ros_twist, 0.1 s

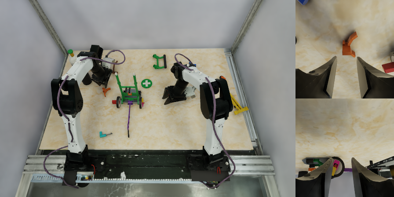R 331 -112 53, -13 27 -95, -97 -22 7, 34. L 435 255 70, 19 -10 -98, -43 -90 1, 38. Camera -158 -46 946, 49 4 -87, 1 -100 -4

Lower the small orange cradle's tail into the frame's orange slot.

right_twist: {linear: {x: 0.000, y: 0.000, z: 0.000}, angular: {x: 0.00, y: 0.00, z: 0.00}}
right_gripper: {position: 0.034}
left_twist: {linear: {x: -0.010, y: 0.000, z: -0.072}, angular: {x: -0.03, y: -0.04, z: -0.01}}
left_gripper: {position: 0.038}
